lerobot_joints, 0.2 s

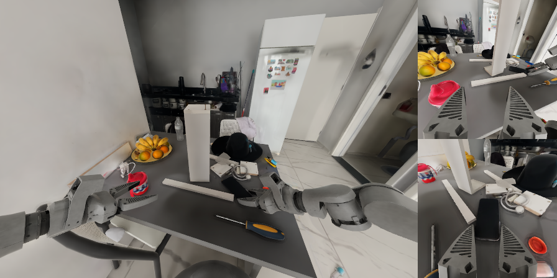R joints -88 -67 26 -147 76 -50 -11, 420 -155 18, 58 43 -69, 59 -81 0, 73. L joints 108 29 -57 -147 -47 38 -41, 373 277 118, 73 -52 -44, -56 -83 5, 119. Base. Camera 39 26 524, 89 -1 -46, 0 -100 0
{"right_j1.pos": -87.9, "right_j2.pos": -67.2, "right_j3.pos": 25.7, "right_j4.pos": -146.8, "right_j5.pos": 75.8, "right_j6.pos": -50.0, "right_j7.pos": -10.8, "right_grip.pos": 61, "left_j1.pos": 107.9, "left_j2.pos": 29.5, "left_j3.pos": -57.4, "left_j4.pos": -146.8, "left_j5.pos": -47.1, "left_j6.pos": 37.9, "left_j7.pos": -41.1, "left_grip.pos": 99, "forward.pos": 0.0, "left.pos": 0.0, "turn_left.pos": 0.0}

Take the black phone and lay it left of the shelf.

{"right_j1.pos": -87.5, "right_j2.pos": -67.1, "right_j3.pos": 28.0, "right_j4.pos": -147.5, "right_j5.pos": 78.8, "right_j6.pos": -51.9, "right_j7.pos": -11.7, "right_grip.pos": 26, "left_j1.pos": 107.9, "left_j2.pos": 29.5, "left_j3.pos": -57.4, "left_j4.pos": -146.8, "left_j5.pos": -47.1, "left_j6.pos": 37.9, "left_j7.pos": -41.1, "left_grip.pos": 99, "forward.pos": -0.1, "left.pos": 0.1, "turn_left.pos": 0.0}
